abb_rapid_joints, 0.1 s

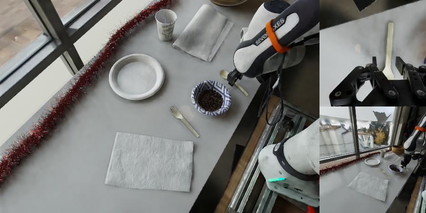R joints -15 -1 -24 -166 1 167 -22, 267 -217 18, 0 -1 -100, 28 96 -1, 45. Camera 260 346 735, 25 -37 -90, -84 -55 0
MoveAbsJ [-14.7,-0.6,-24.1,-165.9,1.0,166.6,-22.2], vmax, fine, tool0;
g_MoveTo 44.7;

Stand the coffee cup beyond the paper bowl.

MoveAbsJ [-14.8,-1.0,-24.1,-165.9,0.5,166.1,-21.8], vmax, fine, tool0;
g_MoveTo 43.7;
